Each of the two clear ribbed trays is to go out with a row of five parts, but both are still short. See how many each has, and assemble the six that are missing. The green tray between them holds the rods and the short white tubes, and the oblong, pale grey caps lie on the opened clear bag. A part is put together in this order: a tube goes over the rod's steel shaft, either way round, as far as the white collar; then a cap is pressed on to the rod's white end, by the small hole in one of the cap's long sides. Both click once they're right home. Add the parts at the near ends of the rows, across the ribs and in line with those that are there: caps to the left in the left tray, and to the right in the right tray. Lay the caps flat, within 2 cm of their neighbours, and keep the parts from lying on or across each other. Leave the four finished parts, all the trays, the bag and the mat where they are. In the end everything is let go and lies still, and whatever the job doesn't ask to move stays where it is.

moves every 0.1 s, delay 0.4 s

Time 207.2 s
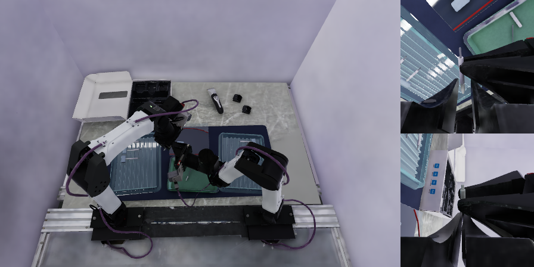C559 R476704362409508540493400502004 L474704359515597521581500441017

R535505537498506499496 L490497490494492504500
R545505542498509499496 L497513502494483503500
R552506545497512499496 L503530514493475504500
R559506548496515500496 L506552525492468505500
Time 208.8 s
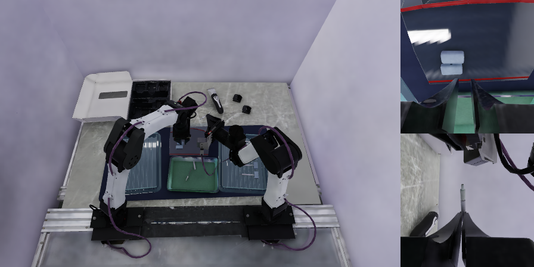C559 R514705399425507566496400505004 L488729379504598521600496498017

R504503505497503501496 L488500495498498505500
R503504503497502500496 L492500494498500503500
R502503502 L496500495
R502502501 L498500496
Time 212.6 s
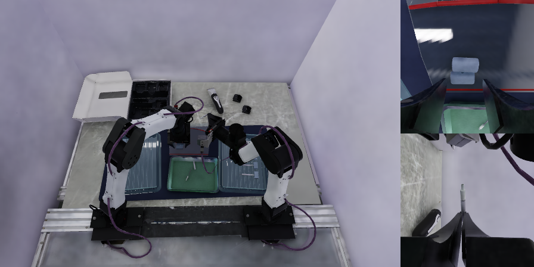C559 R515706401427508567497400509004 L483735377500598521600499501049

L501508500
L500508500
L500506500
L501503500
hold
L501498502
L501498501
L501498501
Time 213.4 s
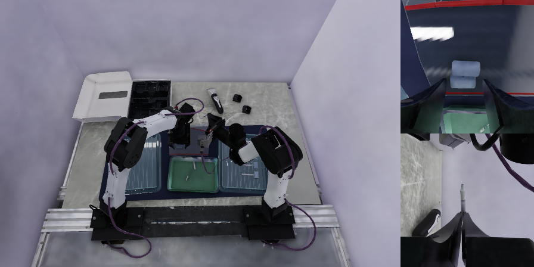C559 R515706401427508567497400509004 L483738377499598519600500501049

L501498501
L501498501
L501498501
L501498501
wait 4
L500500500500501500460
L499500500500501500460
L499500500500501500462
L500500500500500500470
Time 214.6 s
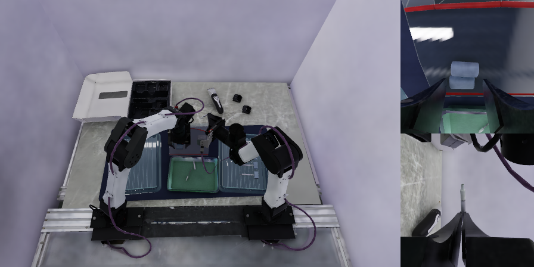C559 R515705401427508567497400509004 L484737377500598520600500502049

L500500500500500500470
L500500500500500500470
hold
hold
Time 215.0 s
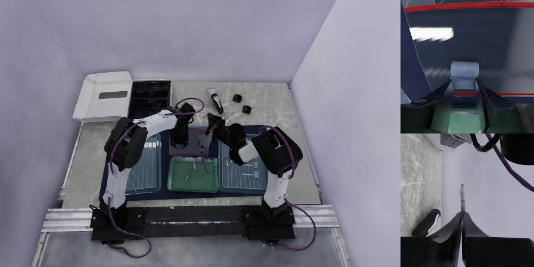C559 R515705401427508567497400509004 L484737377500598520600500502030

L500494500
L500488500
R493500495500498500496 L499471497500505500490
R487500490500496500496 L496457493499509501490
R470500477500491500496 L491439481499525501490
R456501466500487500496 L487424471499539500490
R444501455500483500496 L486422466499549500490
R442502451500482500496 L488427466500553500490
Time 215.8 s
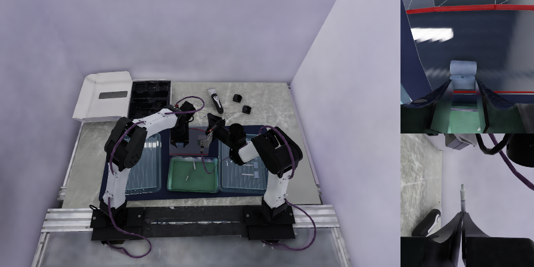C559 R515705401427508567497400509004 L484734378500598520600500500030

R452503456500485500496 L493451475499542501490
R461503462500487499496 L495473482497530503490
R475503473500491499496 L496489488496518503490
R484504482499494499496 L497496491497511502490
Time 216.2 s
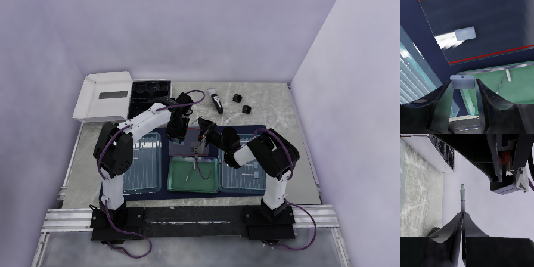C559 R500705390417507555496400508004 L482712373509597521593500464030

R492504489499497499496 L498500492497507502490
R495504492 L499501493497504501490
R496504494 L499501494497503501490
R497504494 L500501495498503500490
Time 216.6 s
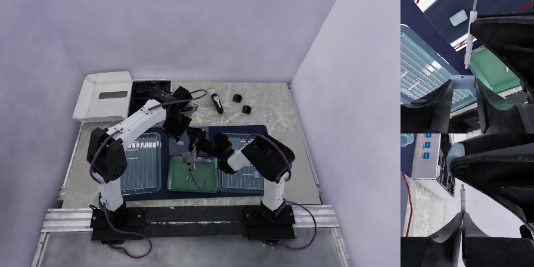C559 R490705381411507546496400506004 L481705370512597519583501444030

R497504494 L500501496
R497504495 L501501497
R499504496 L500501498
R500504498
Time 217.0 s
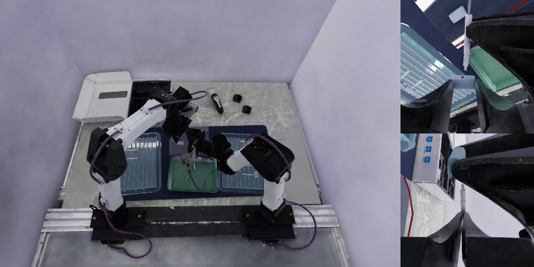C559 R489705380411507545496400506004 L480705369511598517582501442030

R501504499
R501504499
R501504499
R501504499
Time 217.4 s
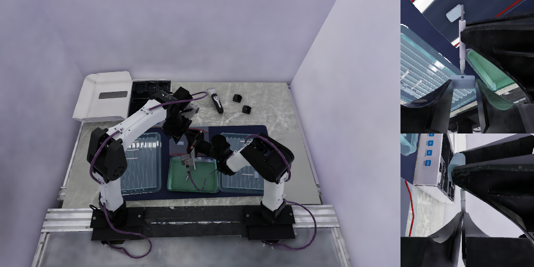C559 R488705379411507544496400506004 L481705368512598516580500441030

R501504499
R501504499
R501503499
R501502500
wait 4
